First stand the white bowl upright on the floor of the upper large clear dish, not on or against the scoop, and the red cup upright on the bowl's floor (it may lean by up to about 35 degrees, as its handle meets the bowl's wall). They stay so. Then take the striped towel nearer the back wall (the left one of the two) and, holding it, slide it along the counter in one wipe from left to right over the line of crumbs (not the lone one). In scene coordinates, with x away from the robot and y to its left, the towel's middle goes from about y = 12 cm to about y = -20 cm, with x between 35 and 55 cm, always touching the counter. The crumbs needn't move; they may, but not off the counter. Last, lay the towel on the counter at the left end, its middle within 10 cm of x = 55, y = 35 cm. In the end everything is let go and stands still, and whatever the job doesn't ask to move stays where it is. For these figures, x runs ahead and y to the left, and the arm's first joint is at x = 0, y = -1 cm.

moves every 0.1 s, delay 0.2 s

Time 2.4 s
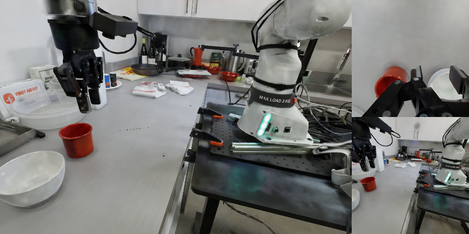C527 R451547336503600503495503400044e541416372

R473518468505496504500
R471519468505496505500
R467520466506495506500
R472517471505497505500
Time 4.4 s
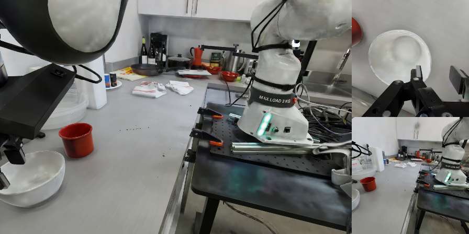C527 R429565304485597517513519403044e518436354

R494500502503502501500
R495500502503502501500
R495500502503501501500
R496500502503501501500
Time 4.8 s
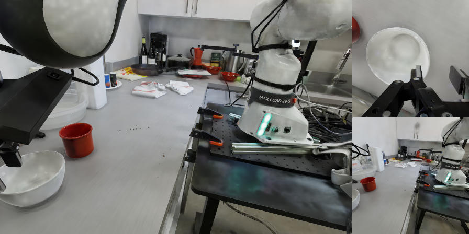C527 R429565304484597517513519403044e517437354

R497500501
R498500501
hold
hold
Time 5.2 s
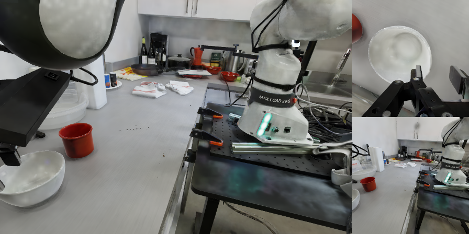C527 R428565304484597520512522403044e517437353

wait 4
R496511500
R491522501
R488531503
R487535502
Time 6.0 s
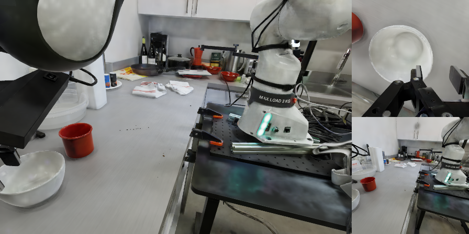C527 R427567305484597521512523403044e516439352

R488532500
R490523497
R492517497
R493513497
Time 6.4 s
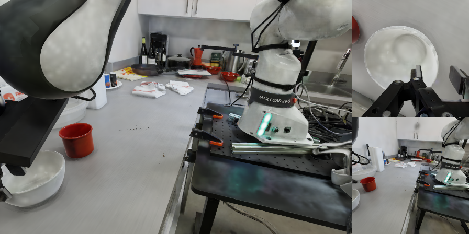C527 R425576307485596522512524404044e512443351

R494511497
R494511498
R495511498
R495510497
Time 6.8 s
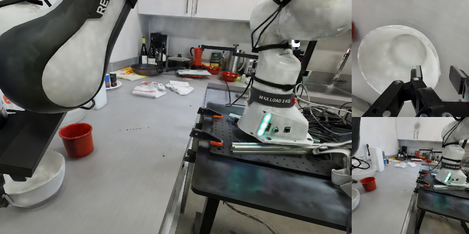C527 R424579307485596522512524404044e510446350

R495510497
R495509497
R496507497
R496505497
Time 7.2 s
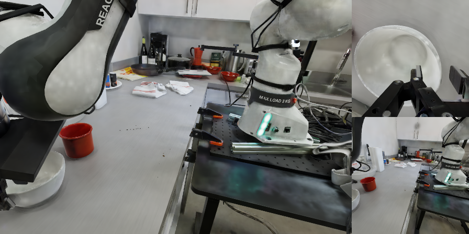C527 R424582308485596522512524404044e510448350

R497503497
R497501496
R497501496498500501460
R497501496498500501460
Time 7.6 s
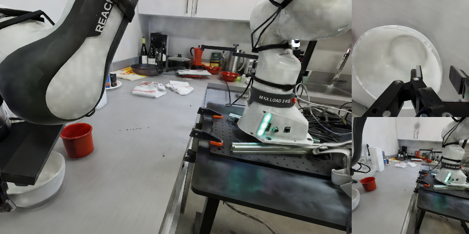C527 R423583308485596522512524404044e509449350

R498501497498500501460
R499501498498500501469
R500501499499500500479
R501501500500500500489
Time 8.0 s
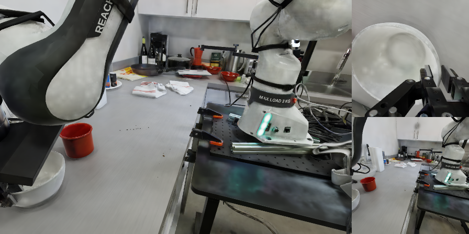C527 R422583307484597520512522403011e509449350

R502500501500500500494
R502500501500500500494
R502500501500500500494
hold
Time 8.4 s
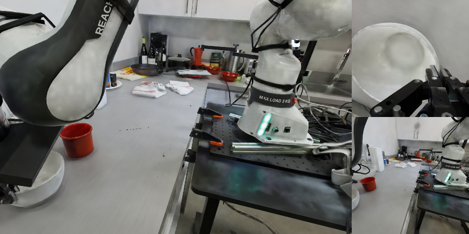C527 R422583307483597520512522403006e509449350

hold
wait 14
R501487501
R501473501
R500451502
